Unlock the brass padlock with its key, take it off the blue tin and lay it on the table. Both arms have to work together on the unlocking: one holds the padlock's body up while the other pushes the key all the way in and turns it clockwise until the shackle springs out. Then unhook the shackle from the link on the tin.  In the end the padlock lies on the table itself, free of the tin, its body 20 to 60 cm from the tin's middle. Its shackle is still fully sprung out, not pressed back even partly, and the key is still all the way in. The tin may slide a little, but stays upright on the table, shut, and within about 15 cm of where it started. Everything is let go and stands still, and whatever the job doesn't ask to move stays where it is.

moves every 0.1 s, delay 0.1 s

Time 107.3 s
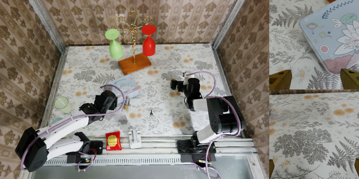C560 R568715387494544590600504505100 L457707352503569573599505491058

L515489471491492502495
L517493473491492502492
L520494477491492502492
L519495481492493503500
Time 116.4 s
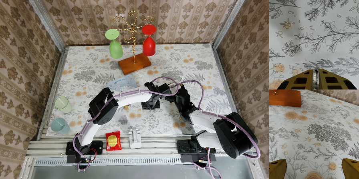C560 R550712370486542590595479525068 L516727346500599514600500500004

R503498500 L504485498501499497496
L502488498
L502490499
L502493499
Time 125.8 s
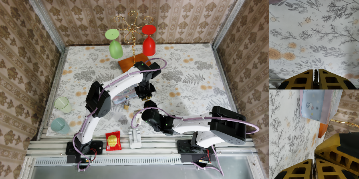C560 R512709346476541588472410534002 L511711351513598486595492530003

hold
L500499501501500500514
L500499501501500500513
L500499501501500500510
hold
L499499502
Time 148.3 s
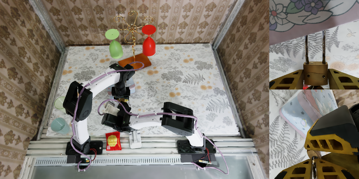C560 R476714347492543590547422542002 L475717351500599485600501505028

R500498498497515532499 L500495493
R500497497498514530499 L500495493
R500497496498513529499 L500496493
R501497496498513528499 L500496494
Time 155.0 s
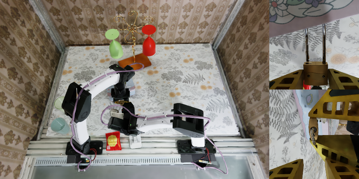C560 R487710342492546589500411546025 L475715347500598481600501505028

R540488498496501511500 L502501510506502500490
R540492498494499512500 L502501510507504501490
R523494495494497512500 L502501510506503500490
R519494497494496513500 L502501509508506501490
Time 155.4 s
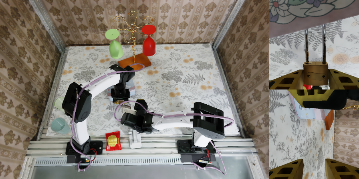C560 R503706344496546589506412547025 L474715347498598482600502503028

R519496499494495513500 L501501509509508501490
R529498501493496512500 L501501508511510502490
R518496499494495511500 L501500508510509501490
R514496499494494512500 L501500508510510501490
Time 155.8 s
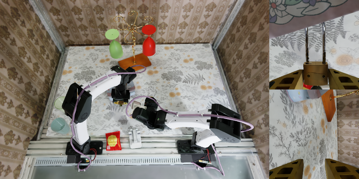C560 R515705347495549587514414549025 L474716347493599486600506497028

R516499501494493513500 L501499508510511501490
R526501503493493513500 L501499508511512502490
R514498501495493512500 L502499508510510501490
R510497500495491512500 L502498509510509501490
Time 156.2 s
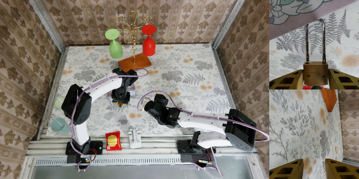C560 R528705350495553585522418552025 L473716346487599491599511487028

R511499501495490512500 L501498509511510501490
R522500504495492513500 L501497510512511502490
R510498501496491512500 L502495510512508501490
R506498501497489512500 L502493513514509502490
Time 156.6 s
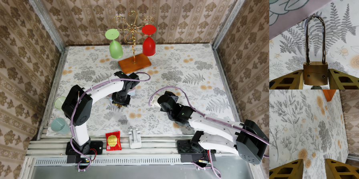C560 R539704354494556583529422555025 L471718345481598496596517477028

R508499502496488513500 L502493513515512503490
R507500501497489512500 L502493513514511502490
R499497500498488511500 L502493513515512503490
R490499497498486509500 L502493514517513504490
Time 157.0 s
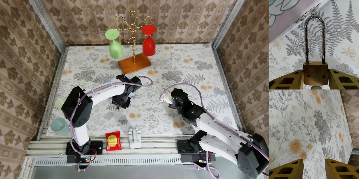C560 R550704357493558581536426556025 L470719345474597505591526468028

R487500496499487508500 L501494514519515505490
R484498494500488507500 L501493515519516506490
R480498492501488506500 L501493516519517506490
R481498493501489506500 L502493517519517506490
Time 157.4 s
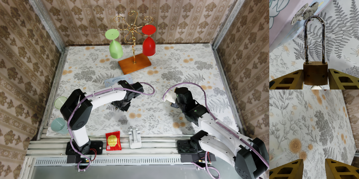C560 R551705358489559580536428559025 L468720345467592519582539458028

R483497493501491506500 L502493517520517505490
R483498494501491506500 L503493517520517505490
R485497495501493505500 L503493517520516505490
R488497497501494504500 L504492518520516505490
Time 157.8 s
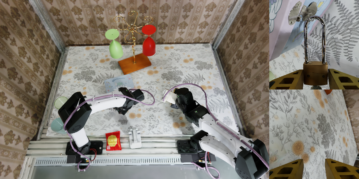C560 R550705357484559579536429561025 L466720346462585537569553450028

R491496499502496503500 L504492518521516505490
R493496500502497502500 L504492518521517505490
R496497501 L505492518521517504490
R498498501 L505491518520516504490
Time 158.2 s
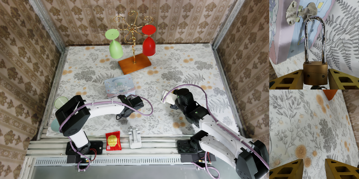C560 R548705356479558579535430562025 L464721348461574555553567448028

L506491518520516504490
L507491518520516504490
L507490518520517503490
L508490517520517503490
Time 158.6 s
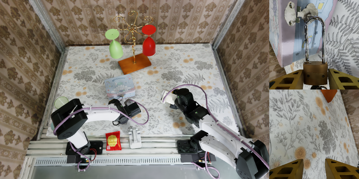C560 R547704357479558579535429561025 L462721350466561571537579451028

L508489517520517503490
L509488517520517504490
L510488516519518504490
L511487516518518503490
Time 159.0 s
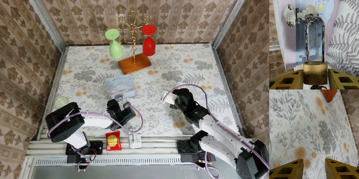C560 R547704357479558579535429561025 L461722352475546585523588459028

L514486516515516502490
L518485516512514500490
L522485516509510498490
L522486515507507496490
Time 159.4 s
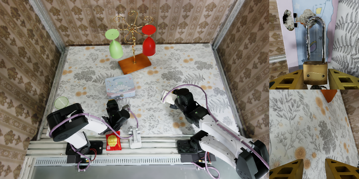C560 R547704357479558579535429561025 L461722353484535592509593466028

L519484514506503492490
L519484513506502490490
L520483514506501489490
L521484514506501489490
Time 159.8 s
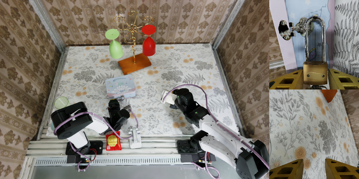C560 R547704357479558579535429561025 L463723354486534593503594466028

L521483514506500488490
L519483513506500488490
L518483512506500488490
L516482511506500488490
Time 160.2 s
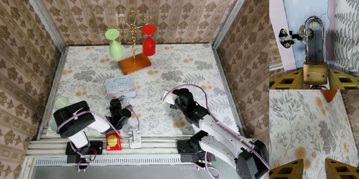C560 R547704357479558579535429561025 L465723355487535593503594465028

L515482511506500488490
L514482511506499488490
L514483511506499488490
L514483511506499488490
L512483510506499489490
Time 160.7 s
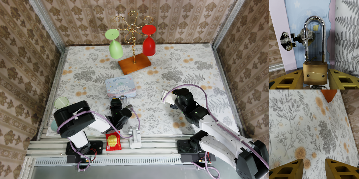C560 R547704357479558579535429561025 L466723356488535593503594465028

L509485508506499490490
L506486507506498491490
L504488505505498492490
L503490504504499494490
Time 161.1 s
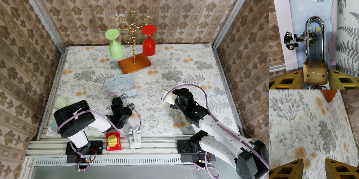C560 R547704357479558579535429561025 L468721357490534594508594467028

L501493502503499496490
L500495501502499497490
L499497500
L499498500
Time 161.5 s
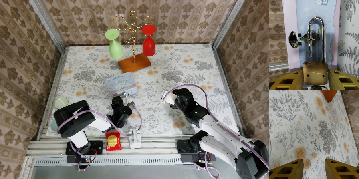C560 R547704357479558579535429561025 L469719358491532594512595470028

hold
hold
hold
hold
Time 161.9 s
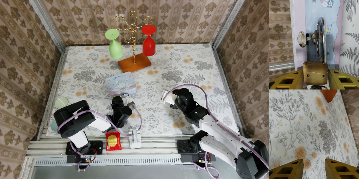C560 R547704357479558579535429561025 L469719358491531595512595470028

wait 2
L499501499
L499501499
L499502499
L499502499
L499502499
L499502499
L501502500
L503502501
L507502503
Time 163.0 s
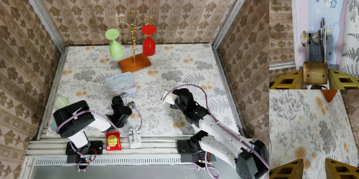C560 R547704357479558579535429561025 L469718358490531595513595471028

L510502504500499501490
L512504504
L512506503
L508507502499500503490
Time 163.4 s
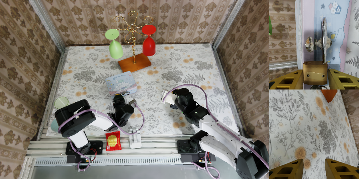C560 R547704357479558579535429561025 L472717360489530595515595472028

L508509501498501503490
L508510500498501504490
L510510500498501503490
L510509500498501503490
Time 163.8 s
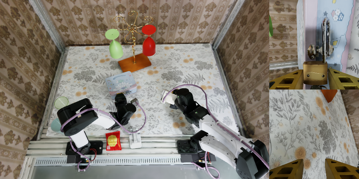C560 R547704357479558579535429561025 L474717362488529595516595473028

L509510500498502503490
L507510499498502503490
L505510497498502504490
L504509497498502503490
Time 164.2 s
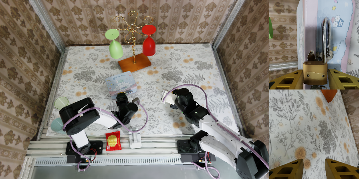C560 R547704357479558579535429561025 L476717363488529595516595473028

L504509497498502503490
L504509497498502503490
L504509497498502503490
L503508498498502503490
L502505498
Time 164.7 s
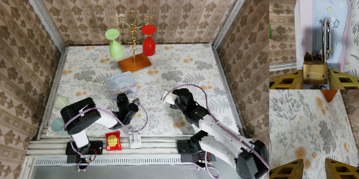C560 R547704357479558579535429561025 L476718362488530595514595472028

L501502499
L502501500
L501501500
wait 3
L501500497498500500490
L503498494497500499490
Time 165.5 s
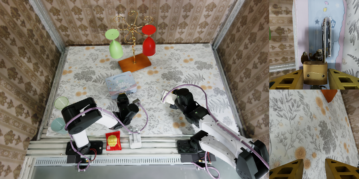C560 R547704357479558579535429561025 L476719362488531594513595471028

L504493488493501497490
L504487483491500494490
L496486480487500491490
L487492479483500490490
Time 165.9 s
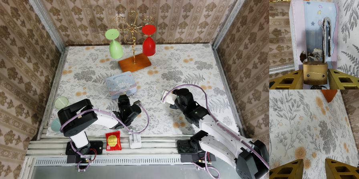C560 R547704357479558579535429561025 L478717359490536593512593465028

L472504477477500491490
L463512477473500491490
L457517477471500491490
L452522475470500491490
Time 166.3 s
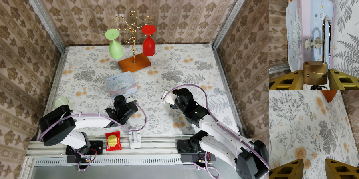C560 R547704357479558579535429561025 L473713354496553585522583449028

L454526471469502492490
L457526469468503491490
L460524468468505491490
L462524466468506491490
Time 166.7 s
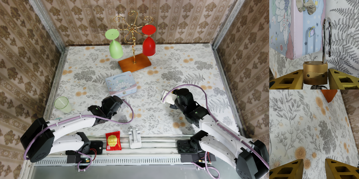C560 R547704357479558579535429561025 L459716350500572569533565432028

L464524464468508490490
L467524462468509489490
L470522462468511488490
L475518462469512486490
